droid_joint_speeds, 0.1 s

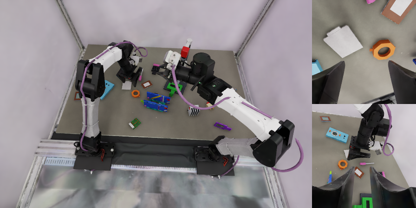R joints 40 68 61 -3 -24 -29, 276 -9 333, 43 89 -15, 85 -34 41, 27. L joints -16 125 105 -62 10 9, 398 170 67, 7 -21 -98, -43 -89 16, 78. Camera -192 -1 869, 49 1 -87, 4 -100 2

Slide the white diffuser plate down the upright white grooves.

[-0.01, 0.00, -0.01, 0.00, 0.00, 0.00, 0.70, 0.01, -0.02, -0.14, 0.20, -0.36, -0.40, 0.11]
